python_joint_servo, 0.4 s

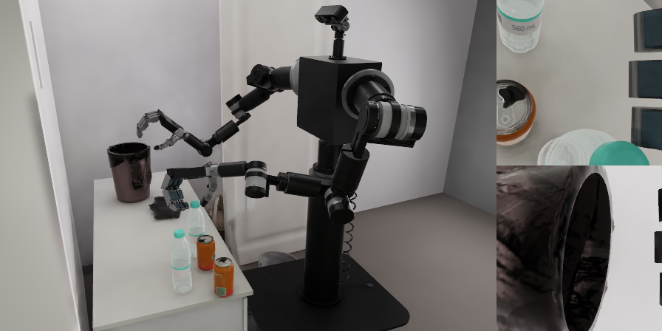R joints 106 -26 -130 -55 70 -72 -8, 619 -552 292, 68 3 -73, -61 57 -55, 74, tips -112 -54 138, -130 -138 138, -105 -157 139, -81 -177 131. L joints -94 -100 -93 96 -27 -33 -115, 539 13 209, 0 27 -96, 100 -2 -1, 43, tips -112 62 133, -108 113 134, -84 132 133, -61 151 125. Torso joints 21. Base. Camera 790 1320 842, -31 -89 -34, -94 33 0
right.servo_j([1.859, -0.454, -2.270, -0.955, 1.221, -1.259, -0.131])
right.gripper.move(0.074)
right.move_thumb(-0.112, -0.054, 0.138)
right.move_index(-0.130, -0.138, 0.138)
right.move_middle(-0.105, -0.157, 0.139)
right.move_ring(-0.081, -0.177, 0.131)
left.servo_j([-1.642, -1.753, -1.615, 1.678, -0.474, -0.580, -2.010])
left.gripper.move(0.043)
left.move_thumb(-0.112, 0.062, 0.133)
left.move_index(-0.108, 0.113, 0.134)
left.move_middle(-0.084, 0.132, 0.133)
left.move_ring(-0.061, 0.151, 0.125)
torso.move(0.021)
base.move(0.000, 0.000, 0.000)

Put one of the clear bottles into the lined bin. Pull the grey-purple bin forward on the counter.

right.servo_j([1.956, -0.583, -2.352, -0.664, 1.131, -1.368, 0.012])
right.gripper.move(0.057)
right.move_thumb(-0.111, -0.058, 0.136)
right.move_index(-0.119, -0.125, 0.137)
right.move_middle(-0.094, -0.143, 0.138)
right.move_ring(-0.071, -0.163, 0.130)
left.servo_j([-1.650, -1.712, -1.578, 1.666, -0.459, -0.555, -2.076])
left.gripper.move(0.023)
left.move_thumb(-0.112, 0.064, 0.132)
left.move_index(-0.105, 0.108, 0.129)
left.move_middle(-0.071, 0.113, 0.124)
left.move_ring(-0.049, 0.132, 0.117)
